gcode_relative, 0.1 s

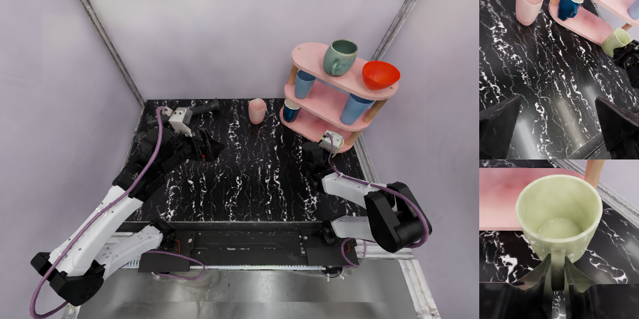R 323 -330 121, 73 -63 -26, -65 -76 1, 12. L 246 115 311, 76 -57 -29, -44 -80 41, 87. Camera -136 21 855, 51 0 -86, -2 -100 -2

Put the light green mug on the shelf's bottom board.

T1 G91 G1 X8.1 Y-7.0 Z0.3 A-0.1 B-0.1 C0.2 S0.0
